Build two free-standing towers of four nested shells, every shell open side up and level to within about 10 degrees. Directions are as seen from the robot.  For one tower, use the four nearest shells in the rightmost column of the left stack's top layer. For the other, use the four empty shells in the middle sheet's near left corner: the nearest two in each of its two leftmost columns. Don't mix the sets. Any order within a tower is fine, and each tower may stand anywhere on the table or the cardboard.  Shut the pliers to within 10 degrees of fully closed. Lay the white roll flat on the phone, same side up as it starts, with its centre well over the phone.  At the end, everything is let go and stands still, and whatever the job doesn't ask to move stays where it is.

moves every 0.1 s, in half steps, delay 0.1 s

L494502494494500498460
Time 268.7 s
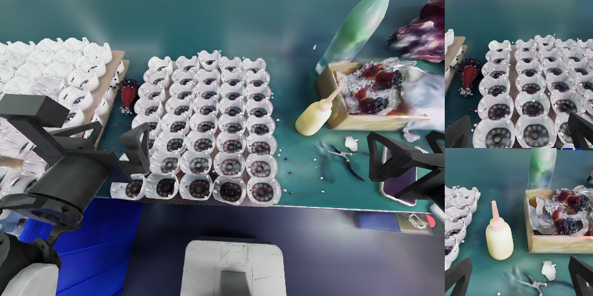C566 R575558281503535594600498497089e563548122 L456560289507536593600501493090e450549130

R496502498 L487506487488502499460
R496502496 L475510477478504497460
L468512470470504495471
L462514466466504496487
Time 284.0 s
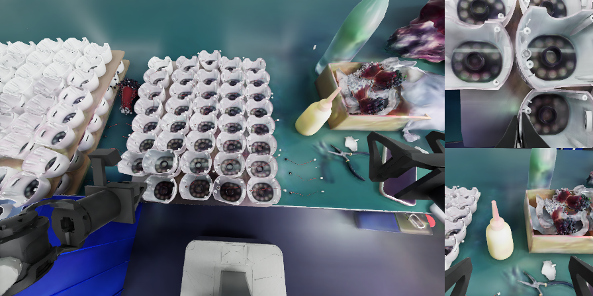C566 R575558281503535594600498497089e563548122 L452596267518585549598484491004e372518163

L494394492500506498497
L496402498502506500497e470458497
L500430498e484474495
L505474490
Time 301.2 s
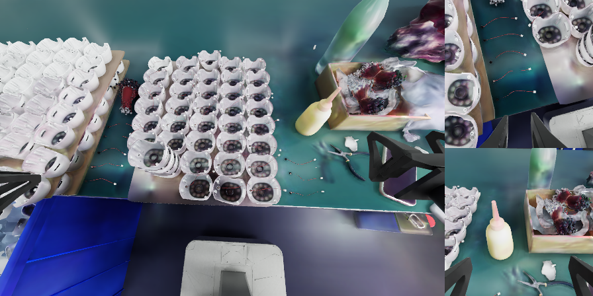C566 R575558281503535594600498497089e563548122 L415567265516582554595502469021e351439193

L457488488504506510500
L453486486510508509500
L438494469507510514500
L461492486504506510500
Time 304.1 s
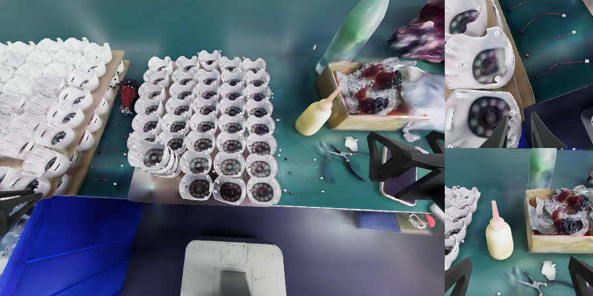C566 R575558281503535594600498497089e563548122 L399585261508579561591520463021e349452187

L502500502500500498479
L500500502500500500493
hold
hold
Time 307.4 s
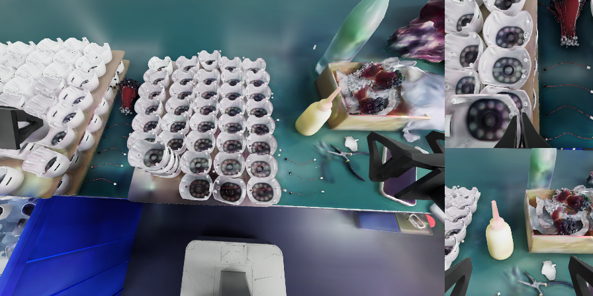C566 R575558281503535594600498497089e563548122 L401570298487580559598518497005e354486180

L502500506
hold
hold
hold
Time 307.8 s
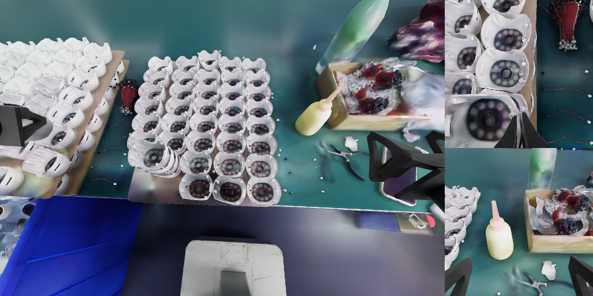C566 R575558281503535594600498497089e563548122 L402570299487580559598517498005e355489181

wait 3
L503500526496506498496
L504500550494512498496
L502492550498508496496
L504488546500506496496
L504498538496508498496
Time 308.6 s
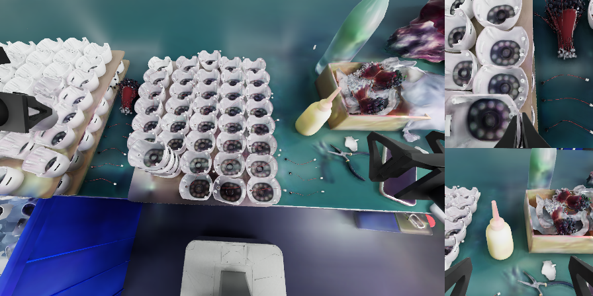C566 R575558281503535594600498497089e563548122 L402571306491582557598516492005e358495183

L502498538496506498496
L506496536498504496496
L503496528500506498496e503498524
L503502518e499492518
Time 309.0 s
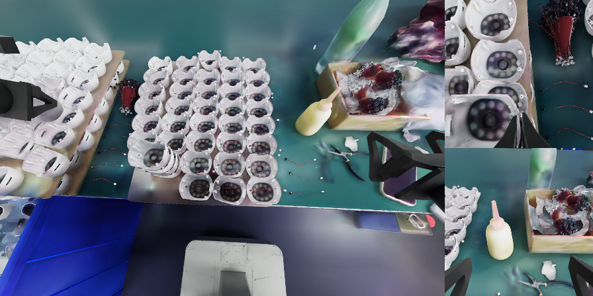C566 R575558281503535594600498497089e563548122 L403571311495584554598515487005e360498187

L501506512
L493500512
L498508506
L502514500
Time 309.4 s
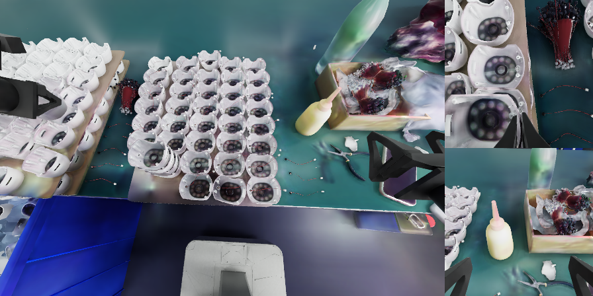C566 R575558281503535594600498497089e563548122 L402573313495584554598515486005e360498189

L504514500e498492508
L504506502e496490508
L500494504
L495486510
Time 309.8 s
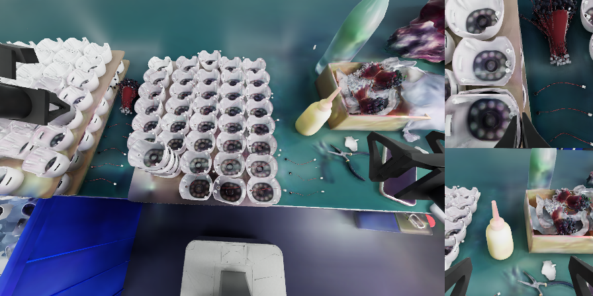C566 R575558281503535594600498497089e563548122 L404576312496584554598514485005e360498190

L496494504
hold
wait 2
L498510496
L500516494498502498496
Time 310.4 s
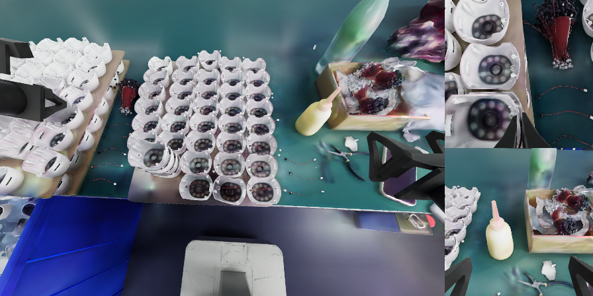C566 R575558281503535594600498497089e563548122 L403575313496584554598514485005e360497190

L500512496
L502510492
L506508492
L504510498500504500496
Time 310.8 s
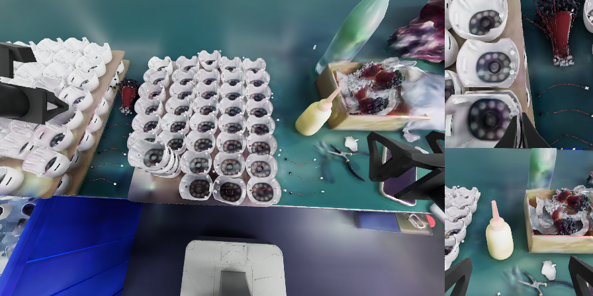C566 R575558281503535594600498497089e563548122 L403577312497584554598513485005e360497190

L500510506502508500496e496490508
L502508504500506498496e496488508
L496502502
L496502500500500500518
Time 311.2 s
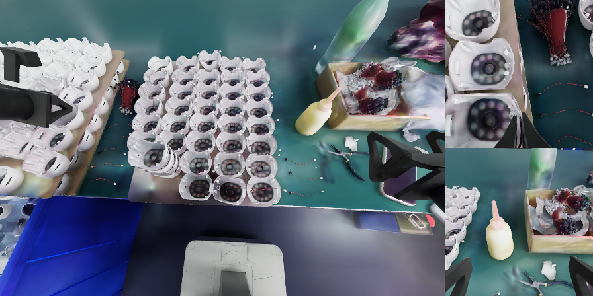C566 R575558281503535594600498497089e563548122 L404578313499584555597514481005e360496191

L502502500500500500518
L502502498498500498514
hold
hold
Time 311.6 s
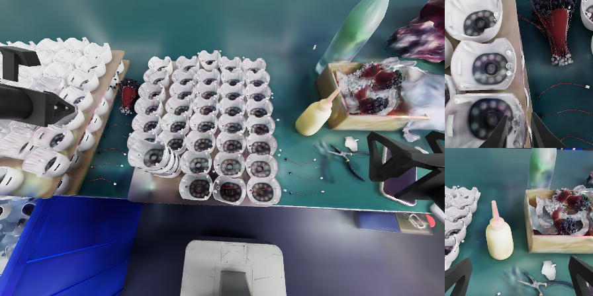C566 R575558281503535594600498497089e563548122 L403578313499584554597514481021e359496191

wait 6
L502486498
L502472498
L498458494
L496452492
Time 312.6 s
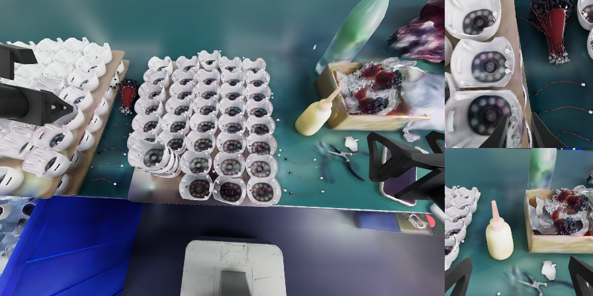C566 R575558281503535594600498497089e563548122 L404576312500585553597512481022e358494190

L496470462
L497490434502502500500
L499506430
L494518428498504498500
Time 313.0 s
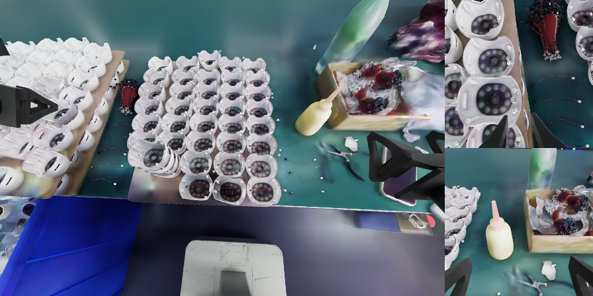C566 R575558281503535594600498497089e563548122 L404570305501583555597512481022e354483188

L499516432502506492500
L498520426502508490500
L491516448498504496500
L494512458500504496500
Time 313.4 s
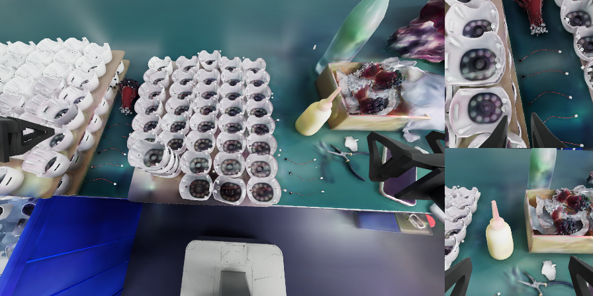C566 R575558281503535594600498497089e563548122 L404573291508583555597506477022e351470184

L502506466504504492500
L500512456500504494500
L494514458500504496500
L499506472502504496500
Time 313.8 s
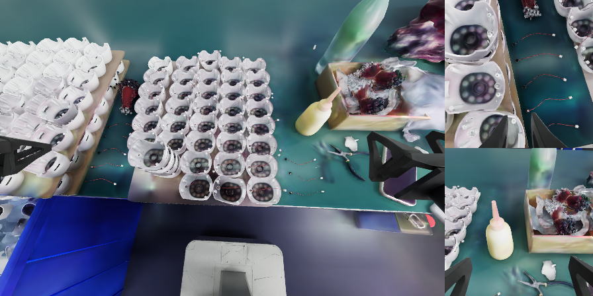C566 R575558281503535594600498497089e563548122 L404576284513582556597502475022e350463184

L501504480
L499504484500502498500
L503504486502502496500
L501504484
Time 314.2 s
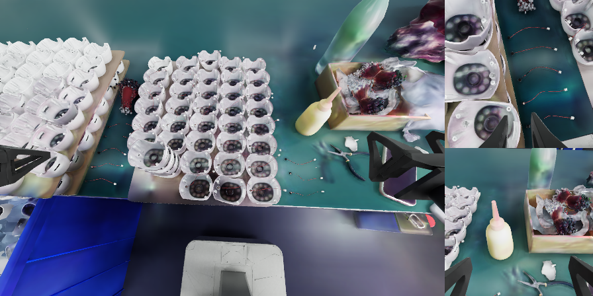C566 R575558281503535594600498497089e563548122 L404576281516581556596499473022e349459184

L501504484500502498500
L501502484500502496500
L499502488
L498502494
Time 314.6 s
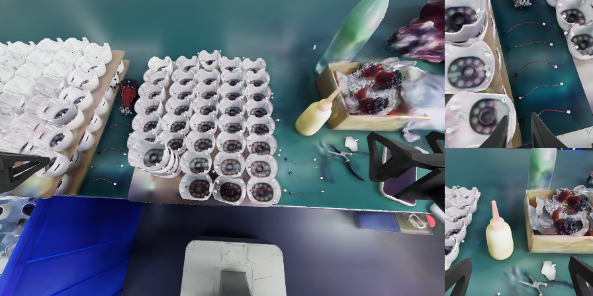C566 R575558281503535594600498497089e563548122 L405577278519581556596497472022e349458184

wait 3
L502510506
L501520512
L500534510
L500544506
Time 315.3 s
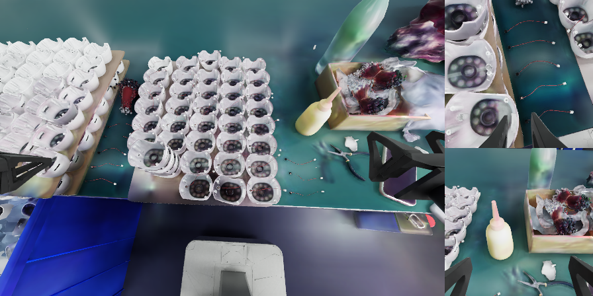C566 R575558281503535594600498497089e563548122 L404579279519581556596497472022e349460183

L500532502
L502518500
L502508498500500500479
L500502500500500500479
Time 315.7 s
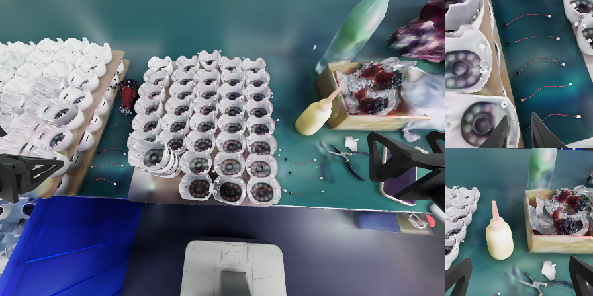C566 R575558281503535594600498497089e563548122 L404585279519581556596496472022e350467182

L500500500500500500493
hold
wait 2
L502486490
L503470482
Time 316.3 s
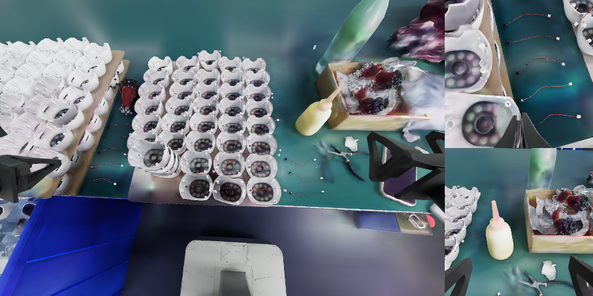C566 R575558281503535594600498497089e563548122 L404585279519581556596496472005e350466182

L501444486
L496426494
L492426506
L491434516502498504496
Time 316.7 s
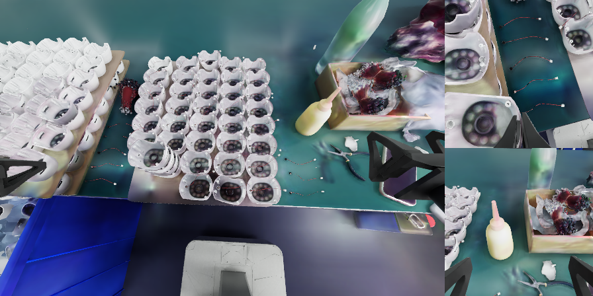C566 R575558281503535594600498497089e563548122 L405575275520581555596495472005e349455184

L494454538502490502496
L495470554502486502496
L502484540502492500496
L504492532500492500496
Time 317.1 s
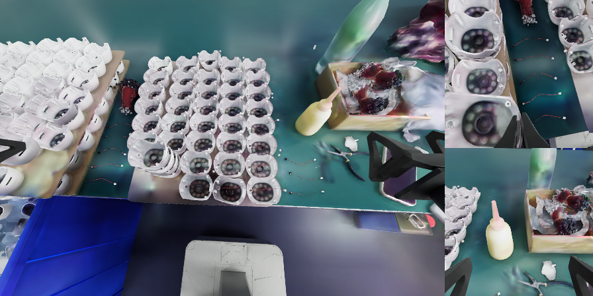C566 R575558281503535594600498497089e563548122 L404566283515581557597498478005e349450185

L496496534500490502496
L496494540502490500496
L502492536502494500496
L501496524500494500496
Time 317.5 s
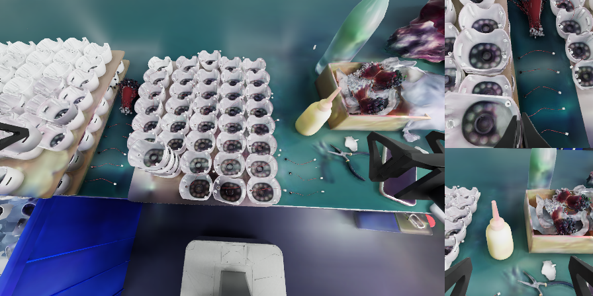C566 R575558281503535594600498497089e563548122 L403565289511581558599498484005e349456185

L499496518
L499496516500496500496
L499496518
L499496520502496500496
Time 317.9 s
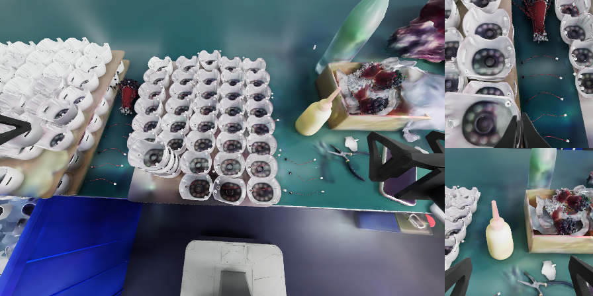C566 R575558281503535594600498497089e563548122 L403565292509581558599499486005e350460185

L499496518502494500496
L499496514
L500496510
L500496506
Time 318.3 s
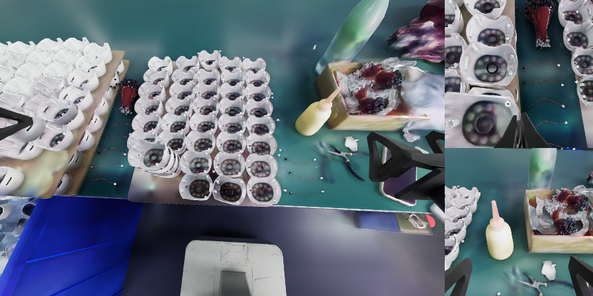C566 R575558281503535594600498497089e563548122 L403565295508581558599499489005e350463185

L498498504
hold
hold
hold
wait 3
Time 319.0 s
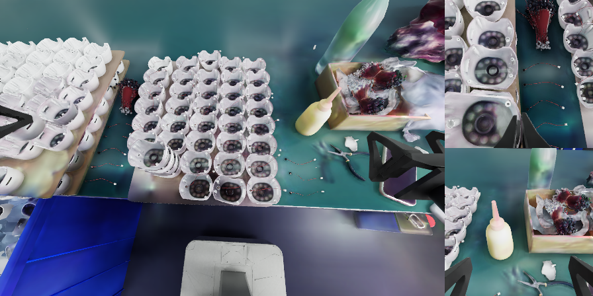C566 R575558281503535594600498497089e563548122 L403564295507581559599499489005e350464185

hold
L501500516498498500496
L500500534498496500496
L505498560500492496496
L507500562500492496496
L507500560500494496496
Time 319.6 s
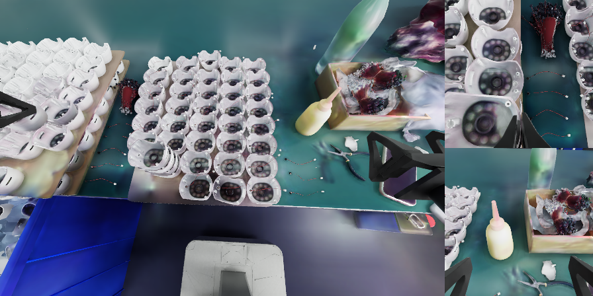C566 R575558281503535594600498497089e563548122 L402564303505582557600499493005e351472186

L508500534
L505500530500496496496
L497500528
L500500532502496500496
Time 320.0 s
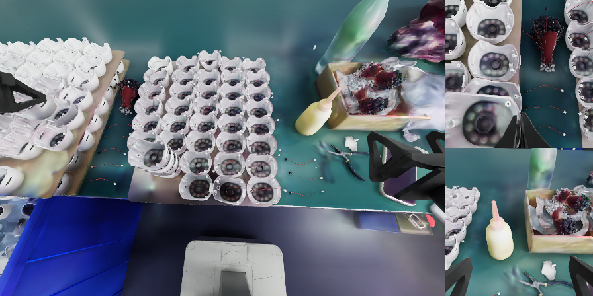C566 R575558281503535594600498497089e563548122 L403565310505582556600497496005e354483188

L505500524
L507508512
L502512506498500498496
L500514502
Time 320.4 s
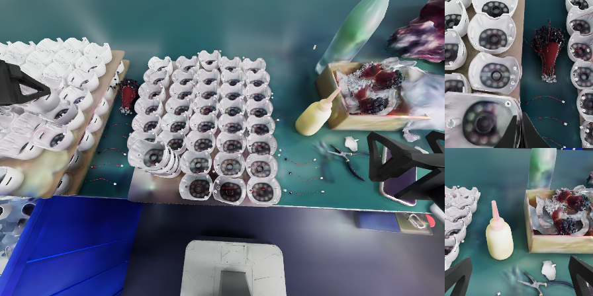C566 R575558281503535594600498497089e563548122 L403565314504582557600497497005e356488190

L502514500
L504516498
L504514498
L502508500
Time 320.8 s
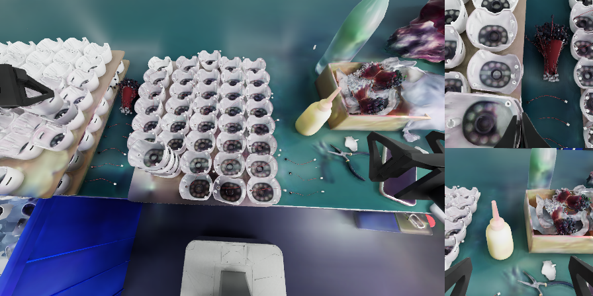C566 R575558281503535594600498497089e563548122 L403568315504582556600497497005e357490190

hold
hold
hold
L502508498500504500496
L504514496500506500496
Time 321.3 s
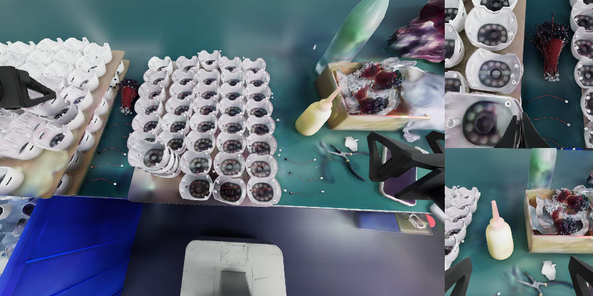C566 R575558281503535594600498497089e563548122 L403568315505582556600496497005e357490190

L502518494500506500496
L504512496
L502510496500506500496
L502514496500508498496
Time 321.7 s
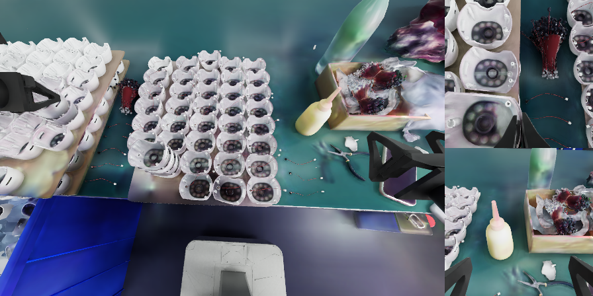C566 R575558281503535594600498497089e563548122 L404570314507582556600496493005e357491190

L498514496
L496508496
L498504498498500500518
L498502498498500500518
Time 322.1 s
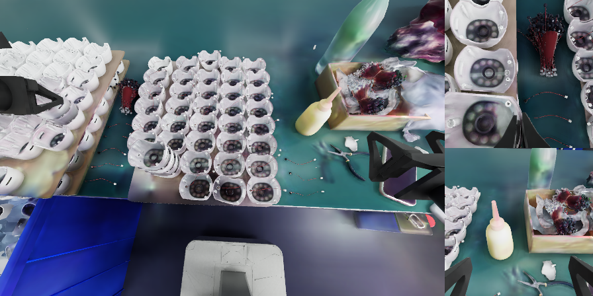C566 R575558281503535594600498497089e563548122 L404572314509582556599496490007e357491190

L498502498500500500514
hold
hold
hold
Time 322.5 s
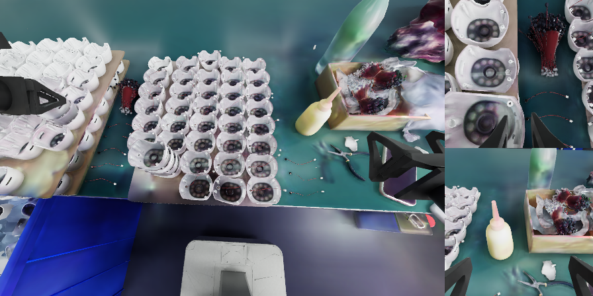C566 R575558281503535594600498497089e563548122 L404572314509582556599496490022e357491190

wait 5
L500488498
L502474498
L500460494
L496448492
L492468464500500504500
L491492436500500506500
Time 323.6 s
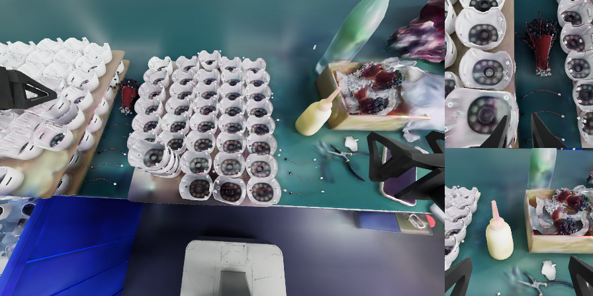C566 R575558281503535594600498497089e563548122 L405565312510582557599495490022e355484189

L491510438496502506500
L492526452499502512500
L493530472505500516500
L501524480502502510500
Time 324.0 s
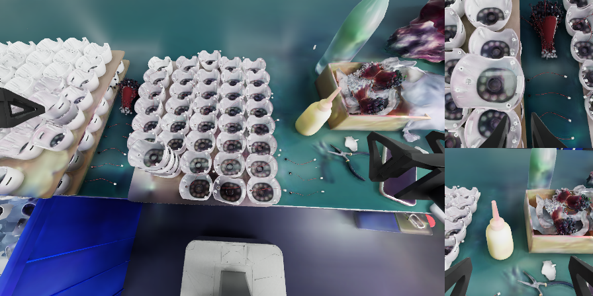C566 R575558281503535594600498497089e563548122 L402566303504582558599502490022e352475186

L507530478500502508500
L501524486503500512500
L501524488503500512500
L505522488502502508500
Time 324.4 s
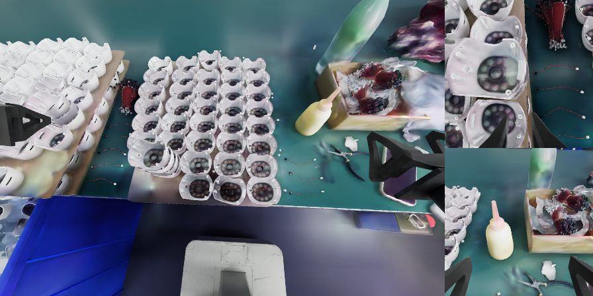C566 R575558281503535594600498497089e563548122 L402571299498581559599511489022e352477185

L503518490502502508500
L502512494502500506500
L502510496502500506500
L500512494
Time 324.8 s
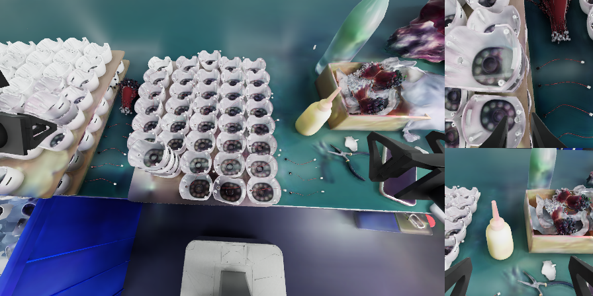C566 R575558281503535594600498497089e563548122 L402575297494580560598516488022e353480184

L502514492500500506500
L500512494
L502506498
hold
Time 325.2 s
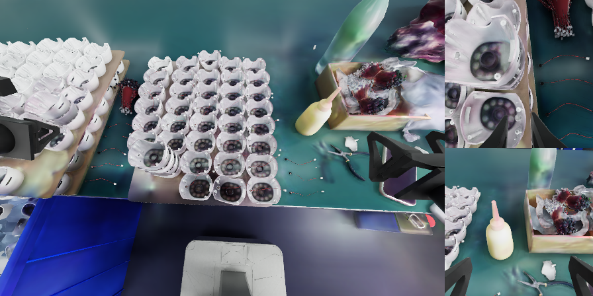C566 R575558281503535594600498497089e563548122 L402577296492579561597520488022e353482184

hold
hold
L500512502
L502524502500500504500
L500538502
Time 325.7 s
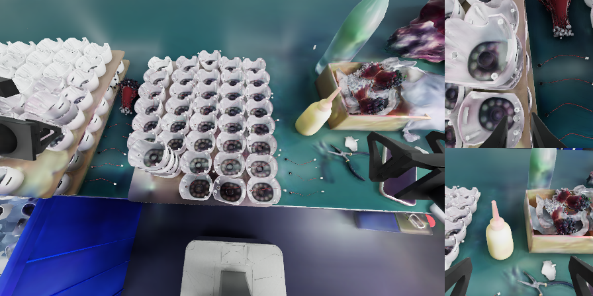C566 R575558281503535594600498497089e563548122 L402578296491579561597520488022e354483184

L502546500
L498532502
L500514504
L500504504500500498479
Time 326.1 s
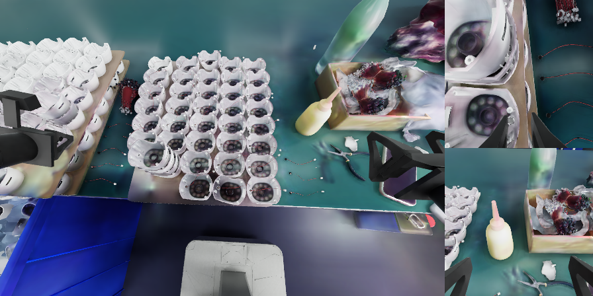C566 R575558281503535594600498497089e563548122 L402586296490579560597521488022e356489183

L502500504500500498479
L500498502500500500492
L500500498500500500495
L500500500500500500495
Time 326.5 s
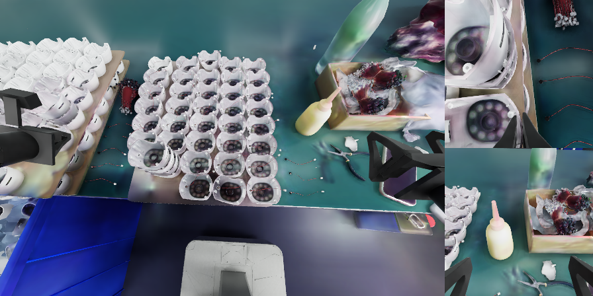C566 R575558281503535594600498497089e563548122 L402586297491579561597521488006e356490184

L500500500500500500495
L504484492
L503470482
L499438486
L490412500500500500495
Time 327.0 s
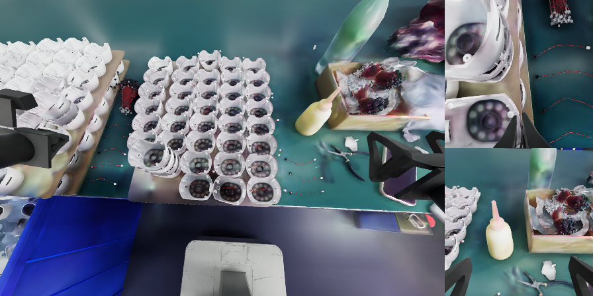C566 R575558281503535594600498497089e563548122 L403584295492579560597520487006e355487183

L487392511
L483384515502500500495
L486412509
L490438506
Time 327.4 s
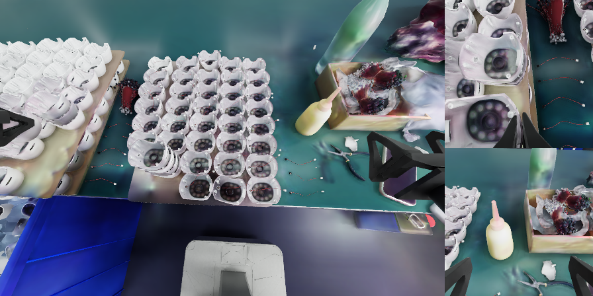C566 R575558281503535594600498497089e563548122 L402564295493580559598518488006e351469185

L496470504
L500492500
hold
hold
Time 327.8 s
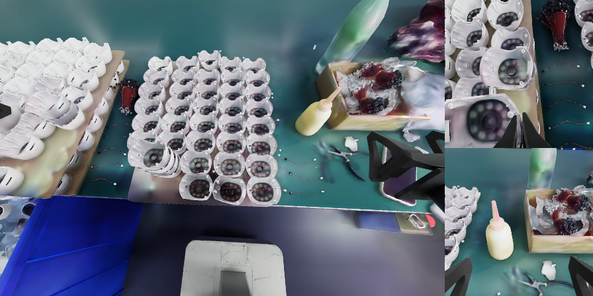C566 R575558281503535594600498497089e563548122 L400557296492580560597519488006e350461186

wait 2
L505500516498504500495
L508500532496506500495
L513502553496508498495
L513500561496510500495
L513500557496508500495
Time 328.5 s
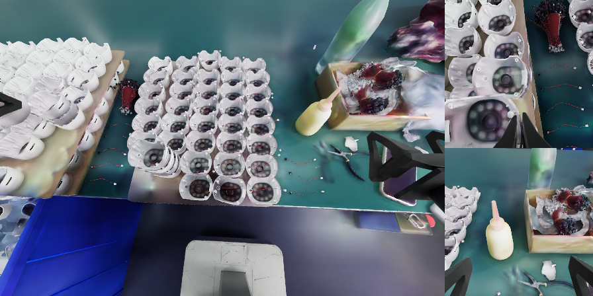C566 R575558281503535594600498497089e563548122 L402558301495582557596519482006e351470186

L510500534
L507500528498504498495
L503500528498506500496
L500498532498504502496
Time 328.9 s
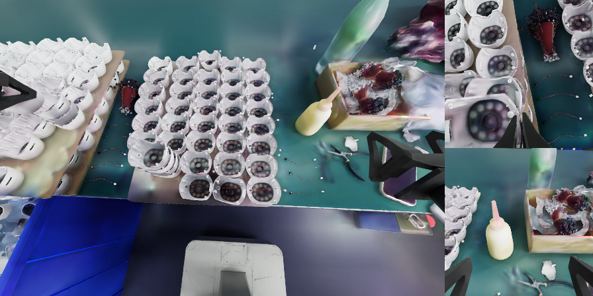C566 R575558281503535594600498497089e563548122 L404559308498584555596518477006e354481189

L505498524
L505506514
L502514506
L502514502e500500508
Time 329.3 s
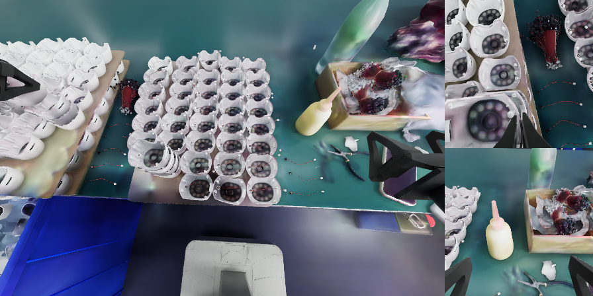C566 R575558281503535594600498497089e563548122 L405559312498584555595518476006e355485191

L500514502e500496508
L496504508
L495496512
L496498508
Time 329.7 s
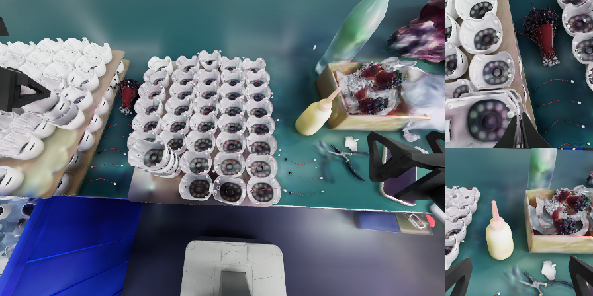C566 R575558281503535594600498497089e563548122 L406563311499585553595517475006e356486192

hold
L496498502
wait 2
L496506502500504500496
L494512502
L492512502500504500496
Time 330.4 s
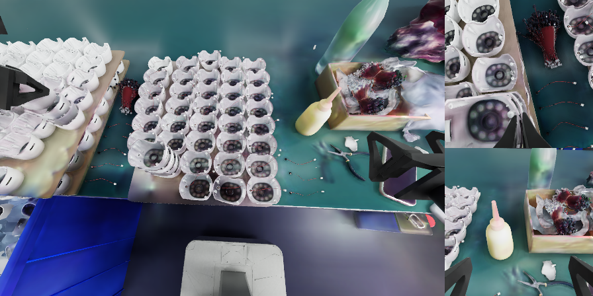C566 R575558281503535594600498497089e563548122 L405563312499584554595518474006e356486192

L498512500
L500512500500506498496
L500512498
L498510496
